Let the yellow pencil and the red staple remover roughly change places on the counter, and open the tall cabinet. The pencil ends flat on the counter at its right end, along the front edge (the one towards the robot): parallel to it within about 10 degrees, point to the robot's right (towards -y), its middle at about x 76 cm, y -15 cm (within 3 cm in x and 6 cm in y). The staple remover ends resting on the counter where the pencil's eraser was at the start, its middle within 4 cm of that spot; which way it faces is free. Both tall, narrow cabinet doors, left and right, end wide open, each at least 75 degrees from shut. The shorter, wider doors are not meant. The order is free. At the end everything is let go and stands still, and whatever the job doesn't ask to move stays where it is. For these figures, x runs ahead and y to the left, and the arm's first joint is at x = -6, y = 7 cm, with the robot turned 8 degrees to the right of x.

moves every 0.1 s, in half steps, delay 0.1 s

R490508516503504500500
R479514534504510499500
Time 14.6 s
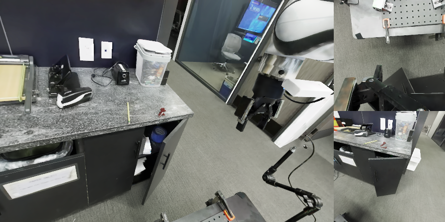C535 R582572341507598480407499464089e604482240

R457530567510520499500
R436542595513530500500
R417552619514536501493
R407558635514542501493
R402562645517544501491
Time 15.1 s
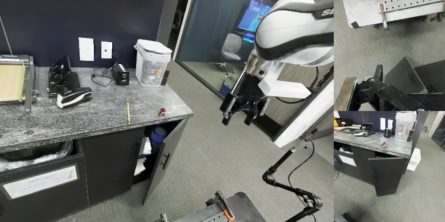C535 R575577353505599487403502476085e601483249

R401562649517546501500
R399562650517546501494
R399560650517546501500
R400558652517546501494
R402560653517546501500
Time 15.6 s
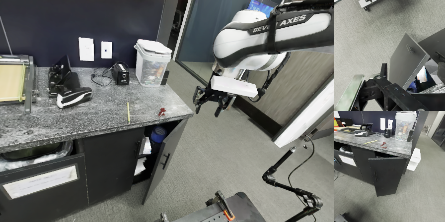C535 R558589378503600498400503502076e592488269

R404560654518546500494
R406560655518544500500
R407562657520544499494
R411562658521544498500
R418574658520540496495
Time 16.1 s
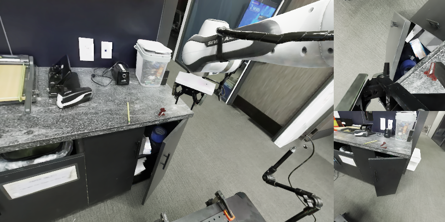C535 R541600402501600508404499529068e582501289

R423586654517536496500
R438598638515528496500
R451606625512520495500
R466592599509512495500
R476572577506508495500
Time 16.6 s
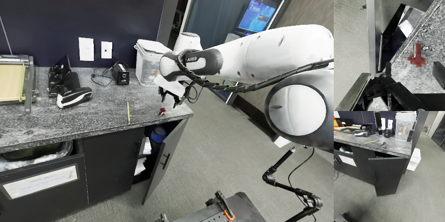C535 R529618422503599515411496545064e572522305

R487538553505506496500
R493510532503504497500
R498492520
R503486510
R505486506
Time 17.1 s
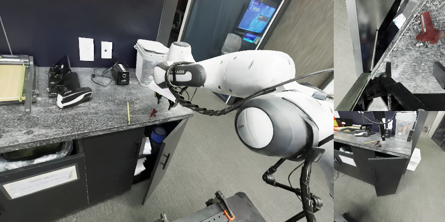C535 R526626430504598517411495546064e569535310

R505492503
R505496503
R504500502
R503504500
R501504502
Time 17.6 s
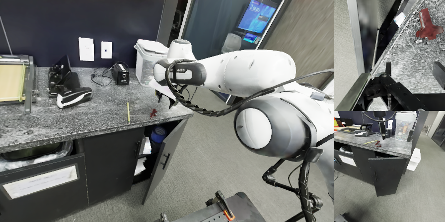C535 R526624430505598517412496548064e569536311

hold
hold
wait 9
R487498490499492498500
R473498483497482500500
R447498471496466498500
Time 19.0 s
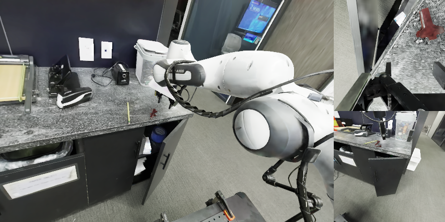C535 R526625430505598517412497547064e569536311

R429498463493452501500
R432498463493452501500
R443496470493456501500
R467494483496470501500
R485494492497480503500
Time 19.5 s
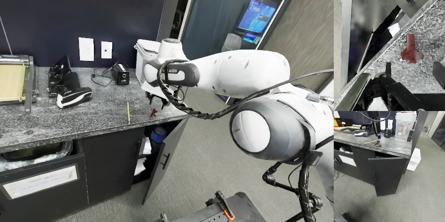C535 R515625425503599515404499527064e566536309

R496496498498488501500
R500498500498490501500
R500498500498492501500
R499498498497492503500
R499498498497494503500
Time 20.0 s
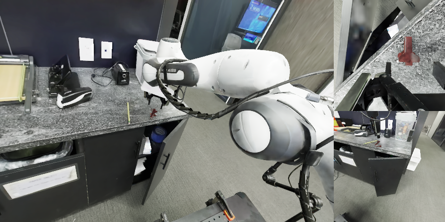C535 R514625424503599515402500522064e566536309

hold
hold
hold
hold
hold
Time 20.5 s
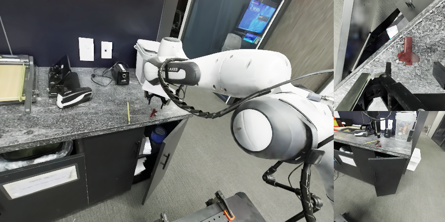C535 R514624424502599514402499520064e566537310

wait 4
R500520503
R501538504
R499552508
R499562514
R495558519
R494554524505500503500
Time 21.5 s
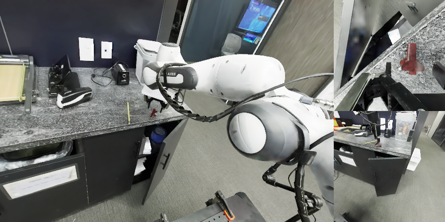C535 R514631423503599511402500520064e566540311

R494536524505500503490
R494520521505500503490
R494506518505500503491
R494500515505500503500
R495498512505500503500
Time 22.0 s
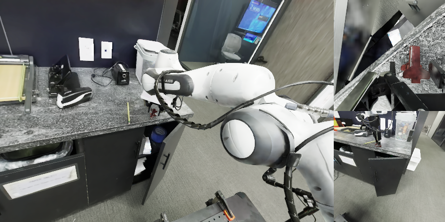C535 R514636425502599512402500520054e566544312

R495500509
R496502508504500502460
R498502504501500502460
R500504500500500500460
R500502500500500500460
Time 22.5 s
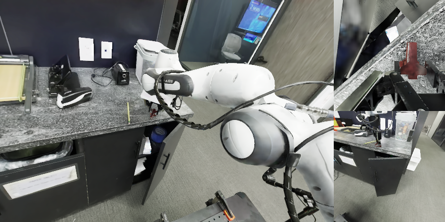C535 R514636426501599514402499520040e566545312

R500502500500500500462
R500502500500500500462
R499478496500500500462
R498456494
R463444471500478500490
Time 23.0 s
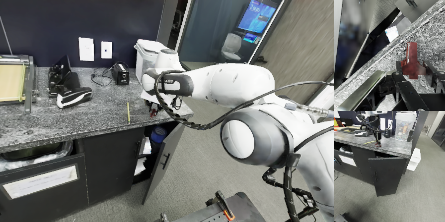C535 R514636426501599514402498520037e565544312

R428436448500456500490
R389452418499434498490
R367474398497422497490
R369492394499418496490
R378502399500420494490
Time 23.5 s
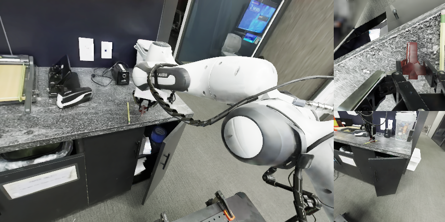C535 R496629418494599514401496488037e562541309

R410502421502434493490
R437498441502448493490
R470494468503468495490
R493494485503482495490
R506494495503492495490
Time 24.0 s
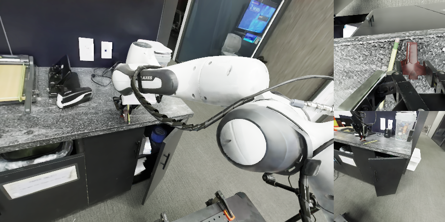C535 R479631406490599511411496455037e558540306

R509494495502494496490
R509494495502496496490
R509494495
R506494495
R505492493
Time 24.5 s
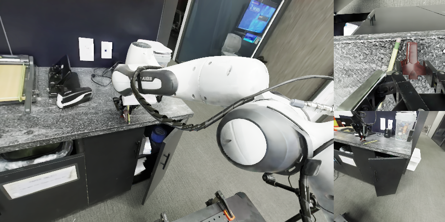C535 R479631406491599511412497453037e558540306

R503492495
R503492495
R503494497
hold
hold
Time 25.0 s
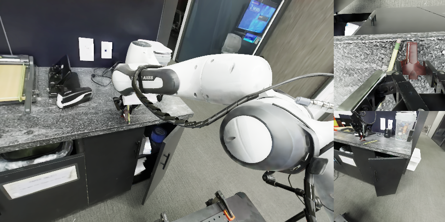C535 R480630405491599511412498452037e558539305

hold
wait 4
R497514503
R495526504
R494538508
R492546509
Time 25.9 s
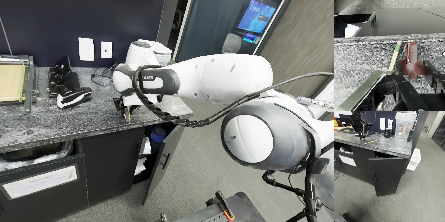C535 R480631405492599511412498452037e558538306

R491538511
R490526513
R490512513
R492504515
R492502515503502500518
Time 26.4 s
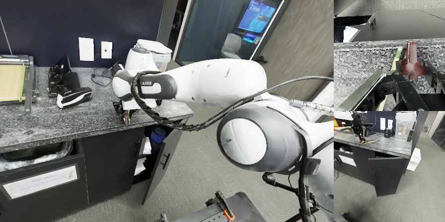C535 R480636404492599510412498452037e558541306

R490504513503502500518
R492504512503500500518
R494506508502500499513
R496486501
R499464496
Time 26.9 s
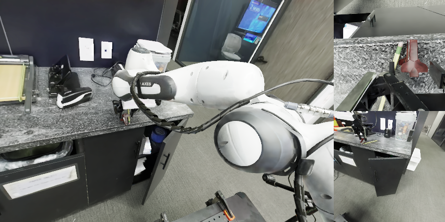C535 R479636406491599511412498453055e557542306

R506432508506506500495
R514408520513514502495
R521424556525530505484
R525450589538542507489
R526512577535538507487
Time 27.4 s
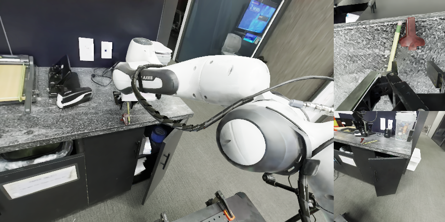C535 R478625414489597521408498460044e557541306

R521566556525528505500
R515584527515516503500
R510580512508508501500
R509548505504504499500
R508516504
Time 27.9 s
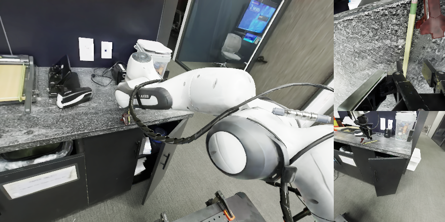C535 R480636422490593535403499474036e556546306

R507494505
R507486505
R507488502
R508492501
R509494498
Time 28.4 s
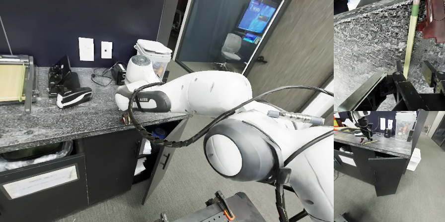C535 R480637423490593536403500474036e555547307

R506494498
R505496496
R503496495
R503498495
R503500495
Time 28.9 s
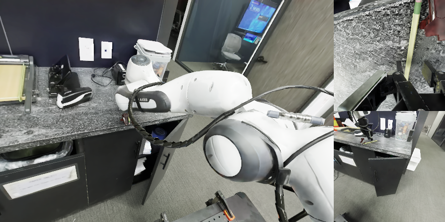C535 R481636423491592537403500475036e555547306

R505500493
R503502495
R502500496
hold
hold
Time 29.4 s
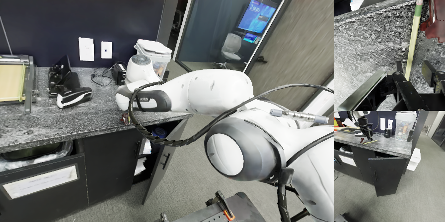C535 R481636423491593536403501475036e555546306

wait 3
R497508503
R497514503500502503500
R497516503
R497520505
R495524507500502500500
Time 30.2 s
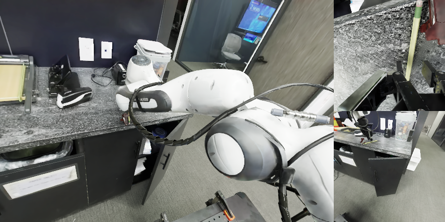C535 R482637422491593536403500475036e555546306

R494522508
R494526508
R492526509
R491524511
R490524513
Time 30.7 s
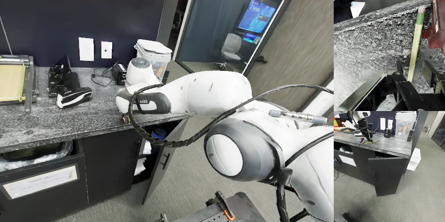C535 R482639422492593535403501476036e555547306

R489524515
R489522515
R487524516
R487524516
R489524515
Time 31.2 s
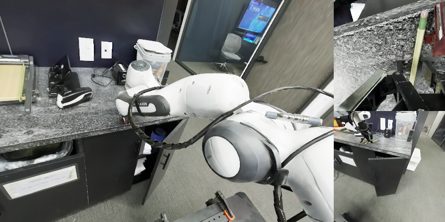C535 R482642422492593535403501476036e555548306

R489530512
R500500500500500500500
hold
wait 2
R500500500500500500464
R500500500500500500464
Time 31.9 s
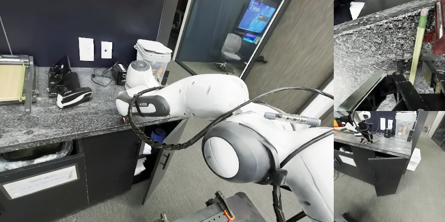C535 R482642422492593536403501476035e555548307

R500500500500500500466
R499502498500500500476
R499502498500500500485
R499502498500500500492
R499502498500500500492
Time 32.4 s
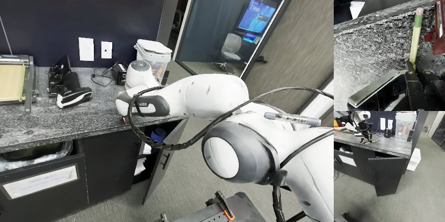C535 R482642422492593536403501476007e555548306

R499502498498500501492
hold
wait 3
R500486500
R500470500
R502456499
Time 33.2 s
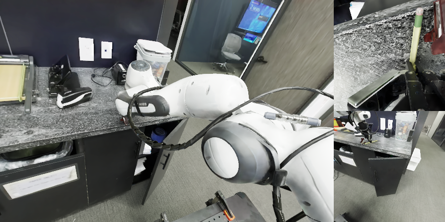C535 R482641422492593536403500476007e555548306

R502446499
R503456497
R505472493
R505486493
R505496493
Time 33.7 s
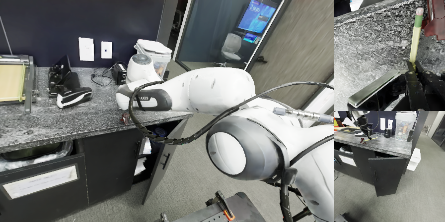C535 R482635423491593537403500477007e555545306

R503496495
R502496496
R500494497
R500494497
R499494498
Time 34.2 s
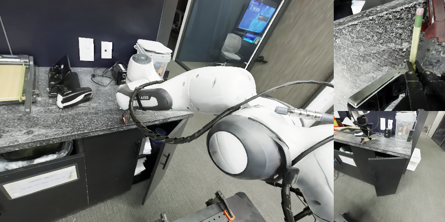C535 R482635422492593536403500477007e555544306

hold
hold
hold
R503502503
R503502503
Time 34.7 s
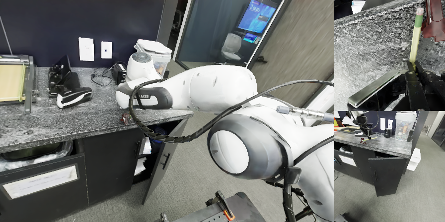C535 R482634422492593535403500476007e556543305

R500502503
R500502503
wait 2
R516502510501510502492
R534502516503520503492
R570500530505542506492
R599498540506560508492
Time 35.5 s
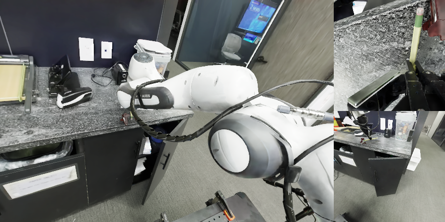C535 R485634423492593535402500480007e556543306

R622492549509576511492
R633488553510584515492
R638486552510588515492
R636486550513588515492
R633486550513588515492
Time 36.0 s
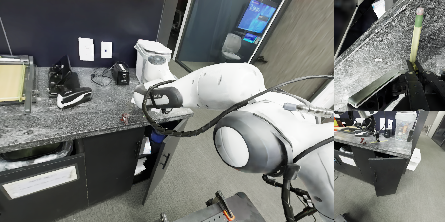C535 R508635433504592539403494525007e559541307

R632488548513590515492
R629488548512588514492
R628490549512588514492
R608494548510578512492
R588500549511568509492
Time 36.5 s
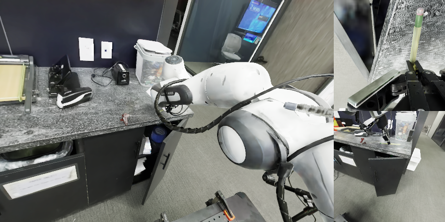C535 R536633441517591537430485570007e563540309

R549512540509546508492
R517524533508528504492
R494530524508514501492
R484530519507508499492
R483528517507506499492
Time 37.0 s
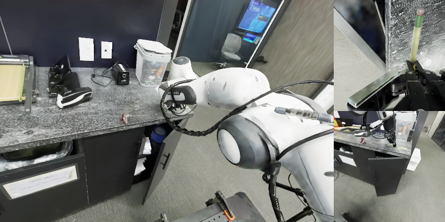C535 R546636444522592533449482584007e565545312

R484524519507506499492
R487514519508506501492
R488506520508504501492
R490498519508504501520
R488494520508504501520
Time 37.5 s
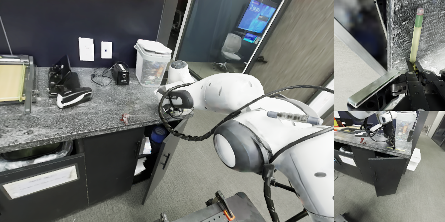C535 R546640444522592533449482584007e565548313

R488494520508504501520
R490496519508504501512
R490476513507502499500
R492456506
R489454462491480502507
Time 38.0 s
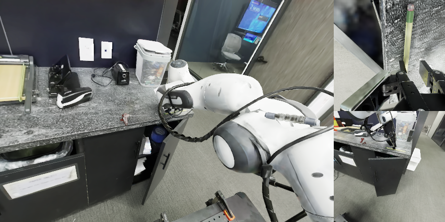C535 R545638446522591535451480585028e565548313

R489460415475460505507
R489480366461440507514
R489494329452428512508
R487506307446422514515
R488510296448418515508
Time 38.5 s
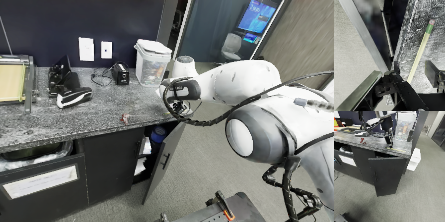C535 R544636435513596525431491572044e567537310

R489538310452426514511
R492564329458436512505
R495592373470454507500
R496610414483470504500
R518606450491472502500
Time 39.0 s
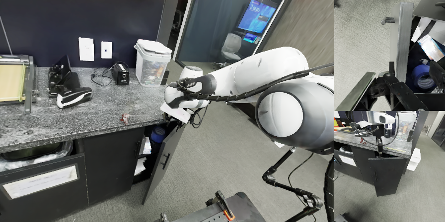C535 R543647410502600503410501544056e574526308

R539600478497470503500
R583566493500454503500
R619532502501442504500
R642504504500432503500
R662492500498426501500
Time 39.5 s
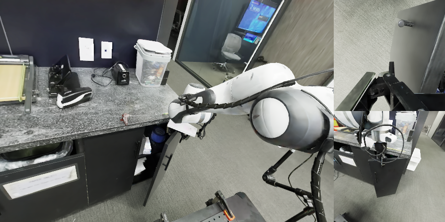C535 R554663409501600501403500524056e578531312

R666486496500424500500
R661482493500424500500
R638480491502430499500
R614480490502438499500
R588480489502446499500
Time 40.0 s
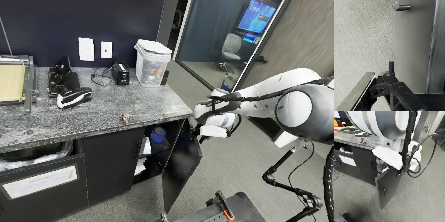C535 R584664412499600500401499484056e594530315

R567482486502452499500
R550470484500458497500
R542458485500462497500
R523416484500470497500
R508378478499478498500
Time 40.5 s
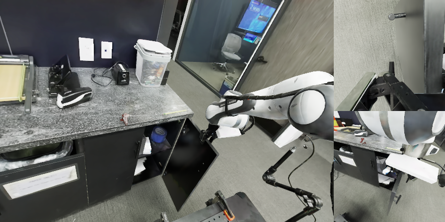C535 R599662414500600501407500463056e602529315

R456376448499484498500
R412388420497488497500
R365436399500488500500
R339476390503492500500
R326514408513492502500
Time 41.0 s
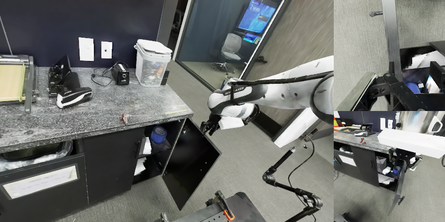C535 R588646410497600502409499458056e600518309

R326538430521494506500
R330550450526494509495
R333554463529494510495
R332556474530492511494
R329560480532492513500
